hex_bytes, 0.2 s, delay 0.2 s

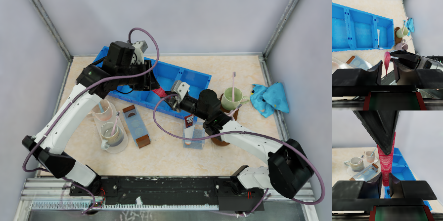R -26 698 459, -87 1 50, 48 -26 84, 20. L -64 634 465, 57 63 54, 82 -44 -36, 34. Camera 964, -2 87 49, 100 3 0

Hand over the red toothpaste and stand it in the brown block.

7F98077FD8048087FDFFF7FE7FE8017F080B803FFF
